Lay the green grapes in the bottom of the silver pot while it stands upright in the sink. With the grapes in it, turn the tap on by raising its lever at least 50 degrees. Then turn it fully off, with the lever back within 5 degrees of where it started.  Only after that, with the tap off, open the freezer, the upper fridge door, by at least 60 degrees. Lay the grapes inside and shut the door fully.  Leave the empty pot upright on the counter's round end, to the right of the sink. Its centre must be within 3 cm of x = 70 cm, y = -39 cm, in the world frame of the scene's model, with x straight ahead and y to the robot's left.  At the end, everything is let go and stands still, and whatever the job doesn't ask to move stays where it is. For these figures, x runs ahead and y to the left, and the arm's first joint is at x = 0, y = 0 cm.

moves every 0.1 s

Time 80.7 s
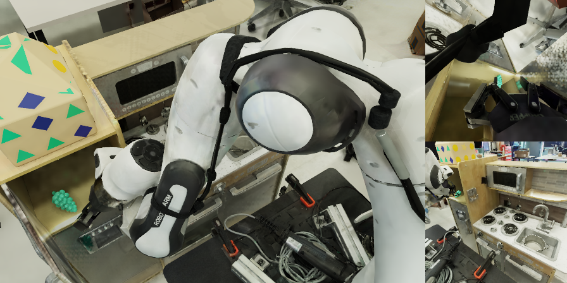C551 R425689344445583508468487406059e531560322

R548434484507487477485
R544428479506489477489
R531426475505494480476
R520428472503498483485
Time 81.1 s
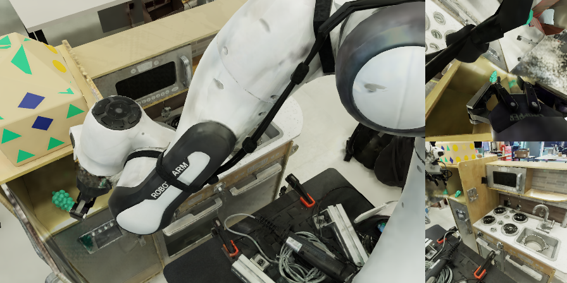C551 R432668338462592505475495403041e548546314

R509431470502502486471
R500432471501504488479
R491435472500505490475
R484438472500507491484
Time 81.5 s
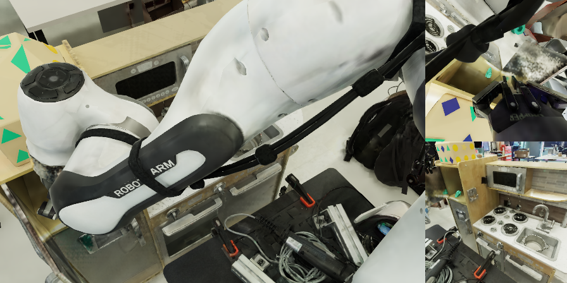C551 R430647327474596506474499403013e554541302

R476455472499506493484
R470471473499505495489
R468485477500504496500
R463498479500504497500
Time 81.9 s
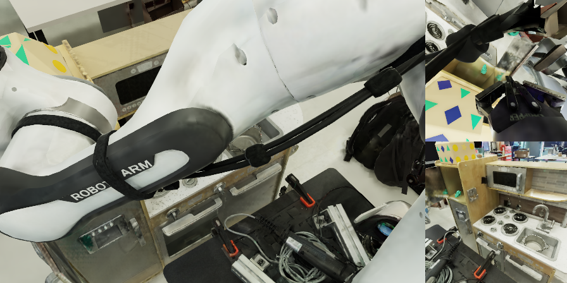C551 R422636317478597506471500404000e552541301

R459506479500503497500
R458509481500503498500
R465523487500503498500
R473535494500503498500
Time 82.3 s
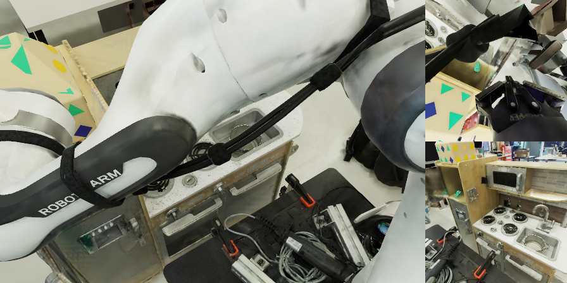C551 R413638309479598505471499404000e543546306

R481541499501503498500
R495541510502504500500
R506537519502506502500
R512529523503506503500
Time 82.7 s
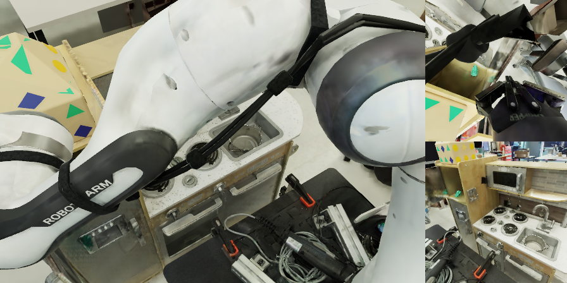C551 R411650310481598504468498405000e538550310

R523518529504507504500
R531509533505508505500
R538502536506509505500
R544501542506512505500
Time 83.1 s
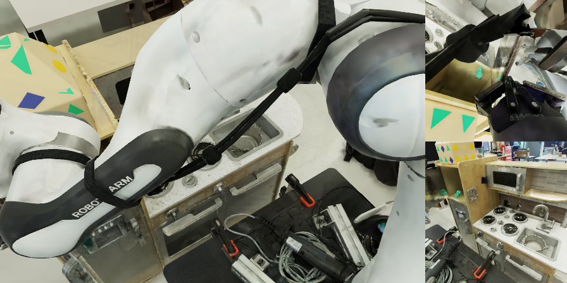C551 R416653317477597506463497407000e542548310

R546501545506514505500
R545501544506515505500
R540502546506516505500
R535501547506517506500
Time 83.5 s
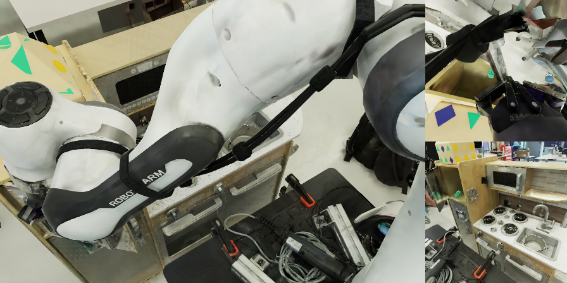C551 R424654330474596512452498412000e548544307

R530499548506517506500
R523499550507517506500
R518500548507515505500
R514501543506513505500
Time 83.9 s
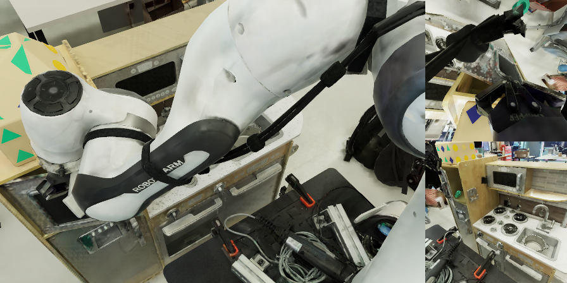C551 R429653343472594521439499421000e551543307

R511501537505511504500
R508501526504508503500
R505501520503507503500
R502501517503506503500
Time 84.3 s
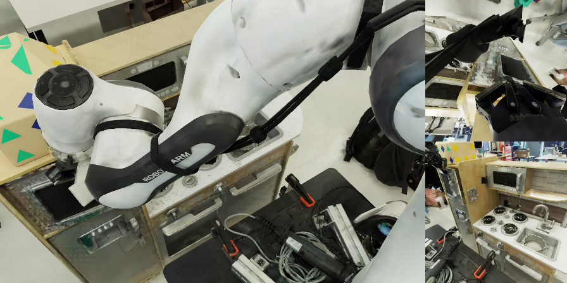C551 R430653350472593525433500426000e551543308

R500501515503505503500
R498501515503504503500
R497501515503504503500
R496501513502503503500
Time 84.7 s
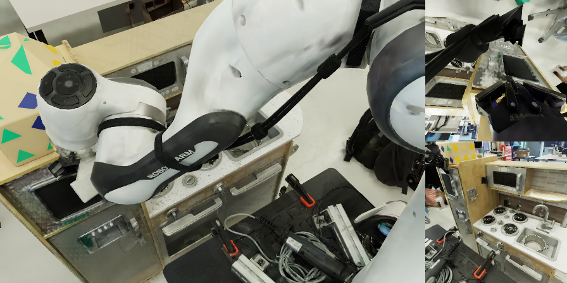C551 R431653354472592528430500428000e551543308

R494501513502503503500
R494501513502503503500
R494501513502503503500
R494501510502502502500
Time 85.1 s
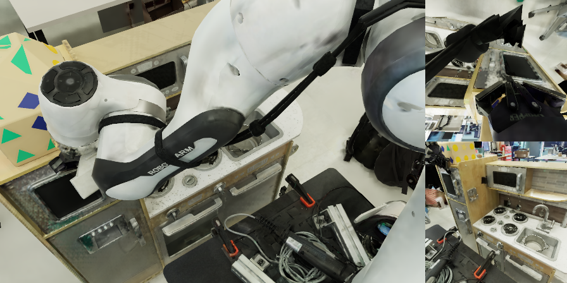C551 R431653356472592529429500430000e550544309

R495501508502502502500
R495501506502501502500
R495500506502501502500
R496500506
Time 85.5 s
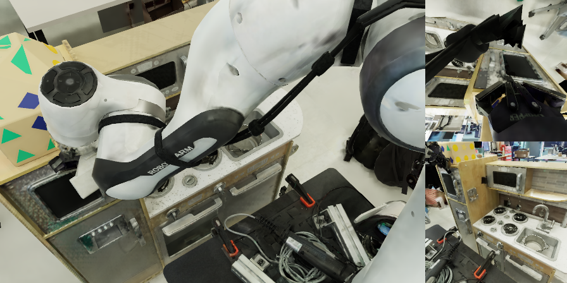C551 R431653356472592529429500430000e550544309

R496500506
R496500506
R496500506
R496500506
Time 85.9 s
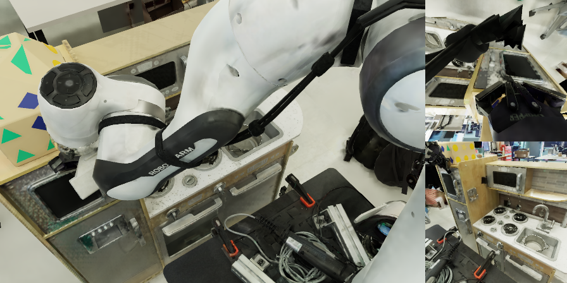C551 R430653356472591529428500430000e550544309

R496500506
R502501503
R509501499
R523503494
R536505489
R548506484501501500500
R554510492499504499500
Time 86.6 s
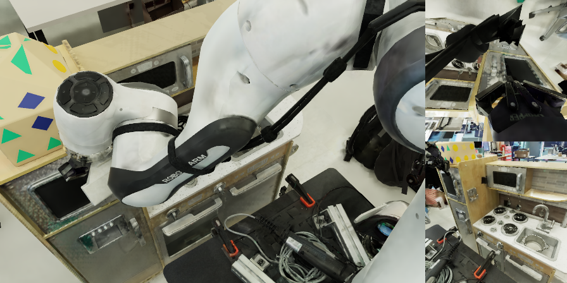C551 R436656354471591529429500430000e553542307

R556512502498506499500
R554515510497506499500
R549519518496506499500
R545522522496506498500
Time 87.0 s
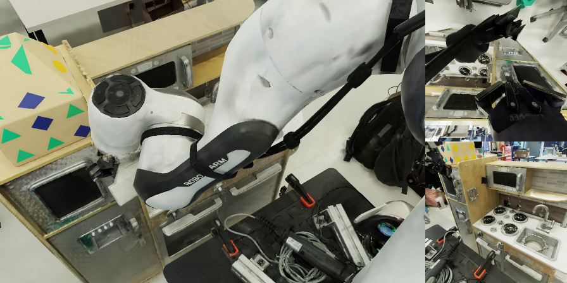C551 R449661357475593527424499435000e557540304

R541523524495506498500
R538525525495506498500
R535527525494506498500
R533528525494506498500
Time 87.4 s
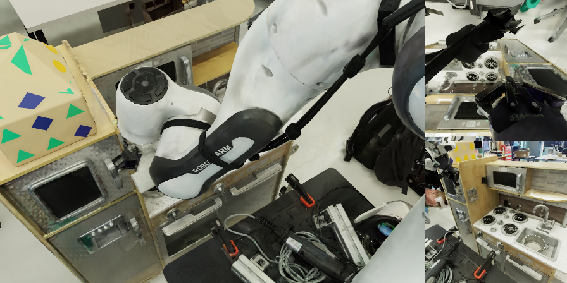C551 R459667364480595525420499440000e557541307

R532530525494506499500
R532530525494506499500
R531530525494506499500
R531530525494506499500
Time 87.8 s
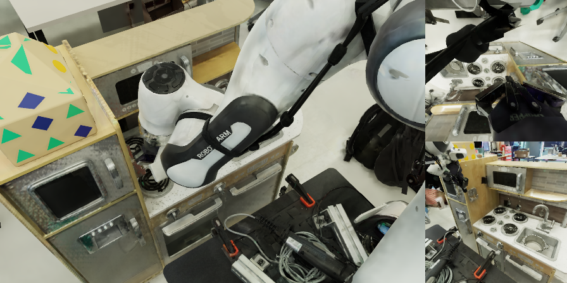C551 R469676373485597520415498447000e556543313

R530529526495506499500
R528528527495506499500
R526528529495506499500
R524528531496506500500
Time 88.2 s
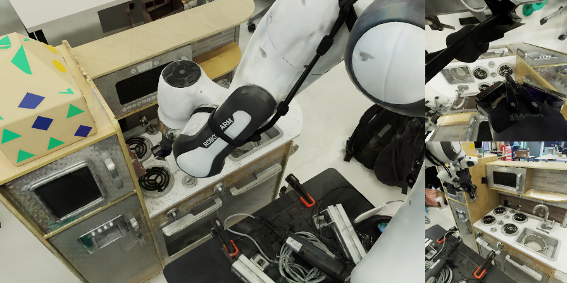C551 R477683380488598517412497452000e556545319

R522528532496506500500
R522529533497507500514
R521530534497507500505
R520529534498507500500
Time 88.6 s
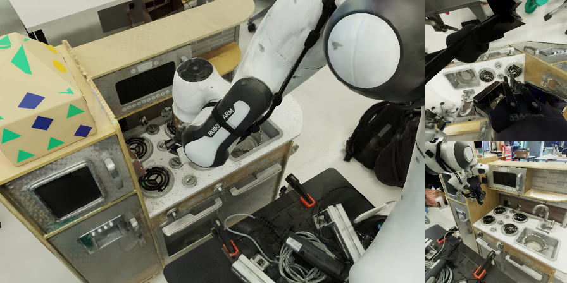C551 R486692391491599514408497460008e555550327

R520529535499507500500
R519529536499507500500
R519529536500507500500
R518529537500507501507
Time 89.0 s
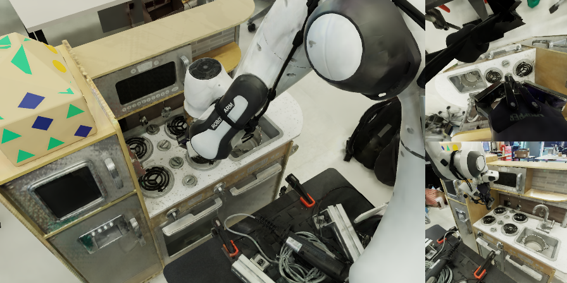C551 R492700401494599513405498468006e553555335

R518529538501508501507
R517529539501508501505
R517529539502508501504
R515529540502509501505
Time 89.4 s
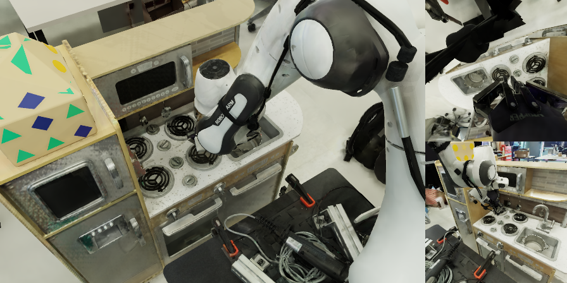C551 R499708411495599514403499474014e552561342

R515529539502509501500
R515529540502509501500
R515529540502510501500
R515528540502510501500
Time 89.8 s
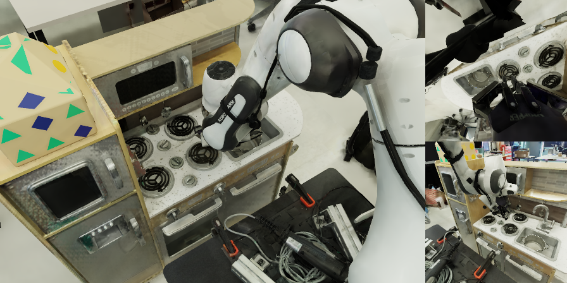C551 R503715420497599516402500481017e551568347

R515528541502510501508
R515529541503510501508
R515528541503510501506
R515529541503510502505
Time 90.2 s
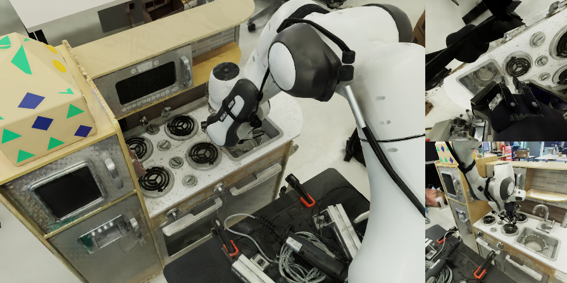C551 R509723431499598518401501489025e550576353

R515529542503510502505
R515529542502510502500
R514527540502510501500
R512524536502509501500
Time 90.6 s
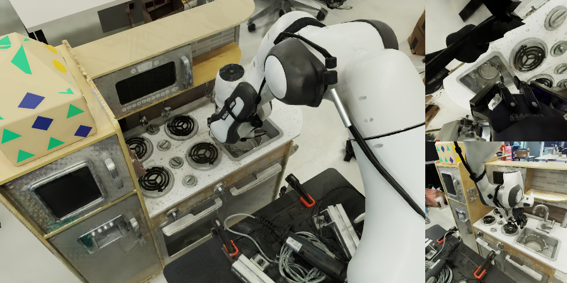C551 R515732443500598520400501499030e550587359

R510521531502508501500
R508517526501507500500
R508513521501506500500
R507509517500506500500
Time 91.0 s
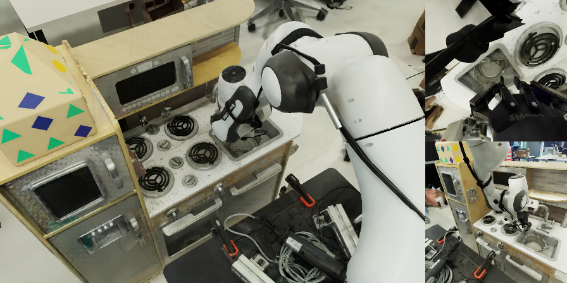C551 R517737450501598522400500503030e550594361

R506507514500505500505
R506506512500505500505
R506506512500504500500
R506506511500504500500
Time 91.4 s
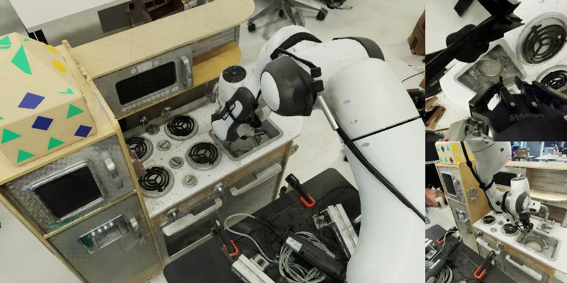C551 R518739453501597522400500505035e550597362

R506505510499504500500
R506504508499504500500
R505503507499504500500
R504502505500503500500
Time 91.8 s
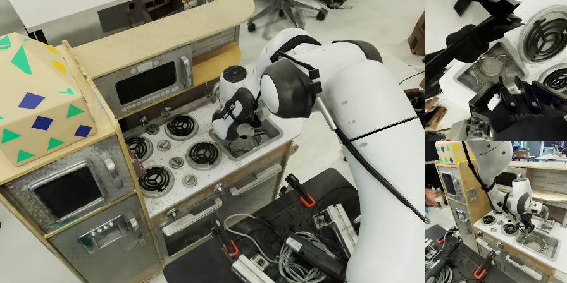C551 R519740454502597522400500507035e550599363

R503501504
R503500503
R503499503
R503499503
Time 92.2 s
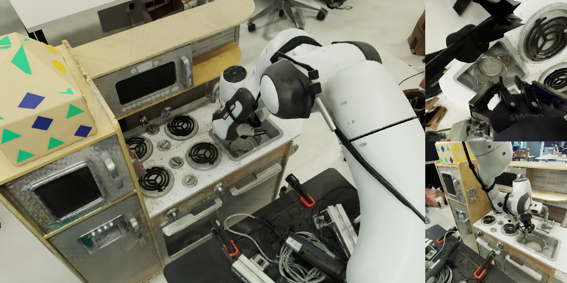C551 R519740455502597523400500508035e550600363

R503500502
R502500501
hold
hold
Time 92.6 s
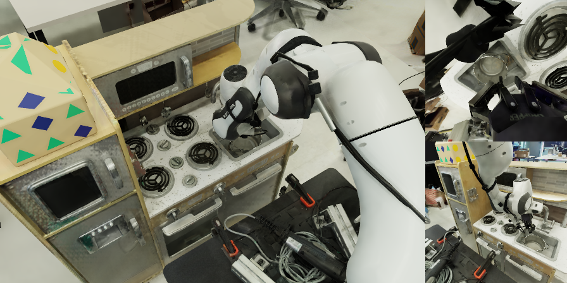C551 R520740455502597522400500509035e550600363

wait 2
R499507501
R498513503
R497525506
R496532508
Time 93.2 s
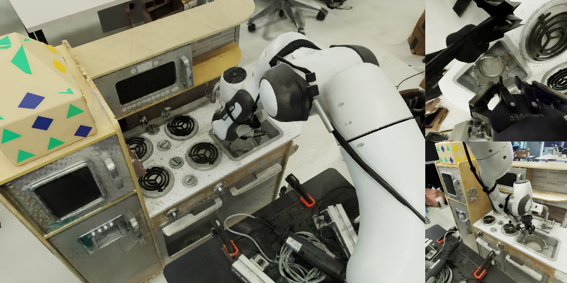C551 R520743456503598522400501509035e550602363

R496534509
R496531510
R496522509
R497517509
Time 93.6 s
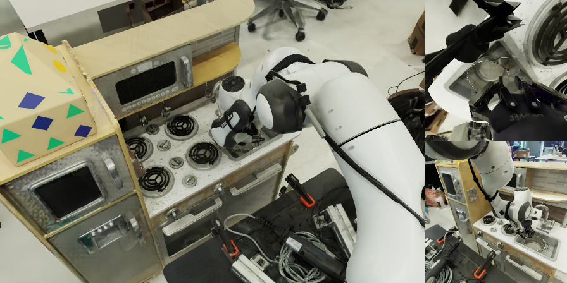C551 R519753457503598522400501510035e550612365

R498513509
R498511508
R499511507
R499508505
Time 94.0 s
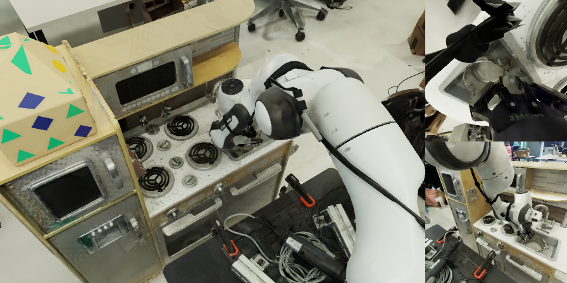C551 R519756458503598522401501510035e550616365

R500508505
R500508505
R500507505
R501506504
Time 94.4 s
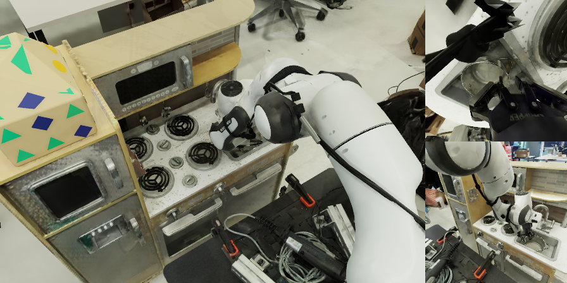C551 R518758459503598522401501510035e550619365

R501505504
R501503504
R501501503
R501500503
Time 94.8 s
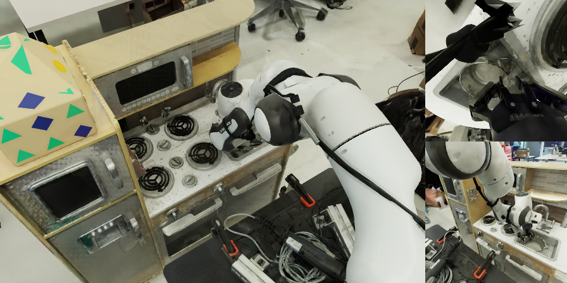C551 R518759459503597522401501510035e550620365

R501500502
R501500502500499501465
R501500502499499501465
R500500501499499500468
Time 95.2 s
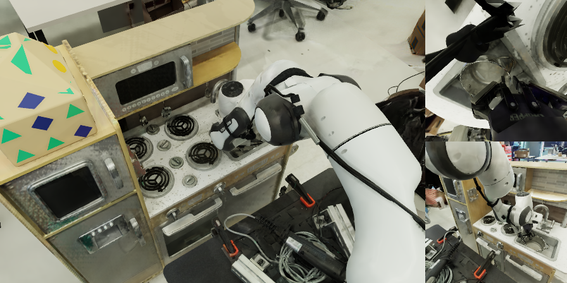C551 R519759460503597522401501510024e550620365

R499500500499499500477
R497500499500499501485
R497500499500499501493
R498501498500500501494
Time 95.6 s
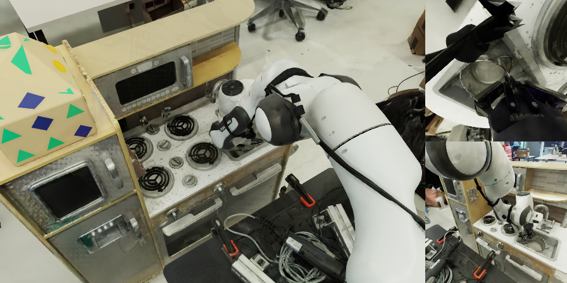C551 R519759460503597522400501509006e550620365

R498501498500500501494
R499502497
R499501497
R499501498
R499501498
R499501498
R499501498
R499501498
R499501498
R499501498
R499501498
R499501498
R499501498
R499495498
R499488498
R499470497
R500452497
R502436496
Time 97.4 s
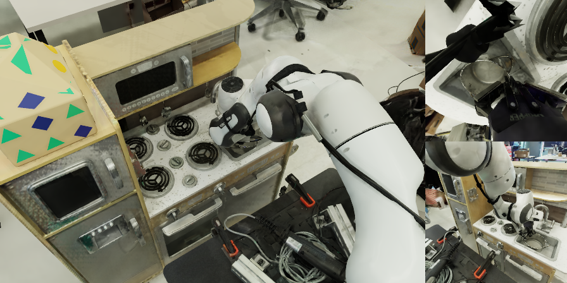C551 R517754461501597523400499509006e551617365

R504424494
R518434499
R531448503497500498494
R541463507497500498494
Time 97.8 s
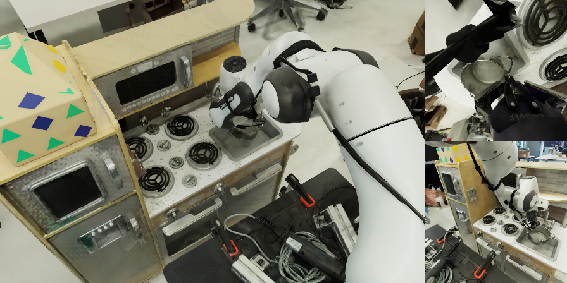C551 R520737465501597524400499509006e553604365

R546478513
R547487516
R543492518
R540493523
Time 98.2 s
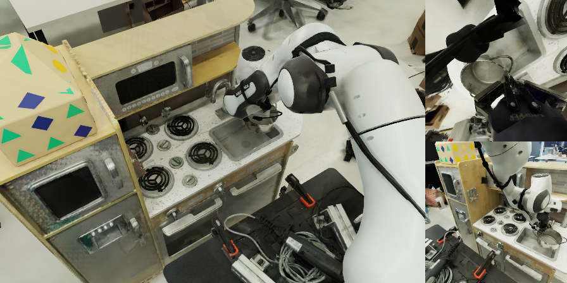C551 R534734471502598522400500509006e560603367

R538494527
R536496529
R537498531
R537499532
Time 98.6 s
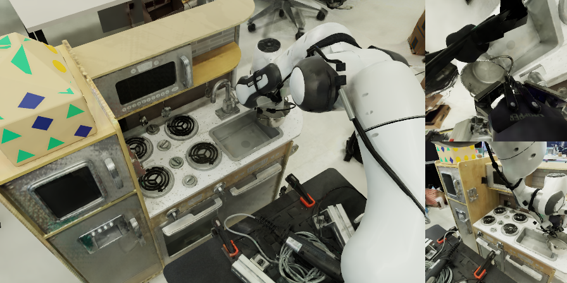C551 R546733478502598521400500509006e566606369

R536500533
R534502532
R530504530
R525506527
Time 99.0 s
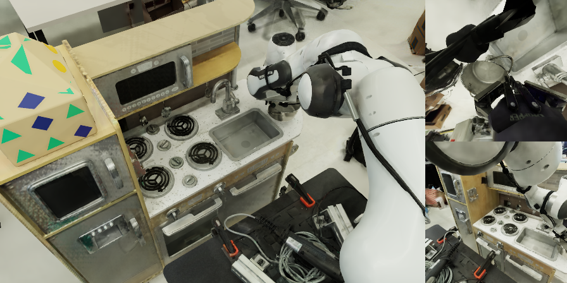C551 R556734484502598521400500509006e571612370

R520506524
R513504519
R506506514
R501507510
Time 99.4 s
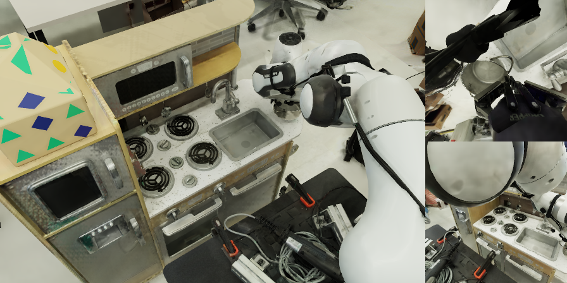C551 R562736489501598521400499509006e574620370

R499508507
R498507506
R499507506
R499503506
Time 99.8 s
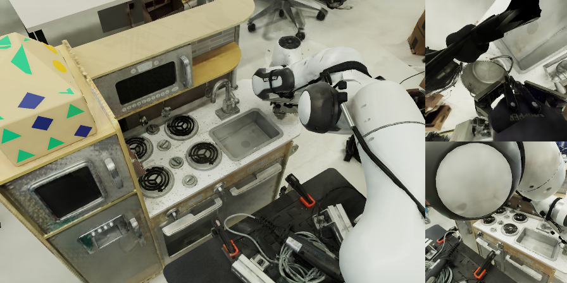C551 R562740489501598521400499509006e574625370

R499503505
R499502505
R499501505
R498499504
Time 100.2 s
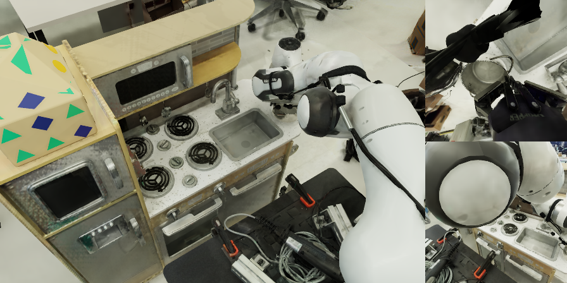C551 R562741490501598521400499509006e574627370

R498499503
R498499502
R498499502
R498499502
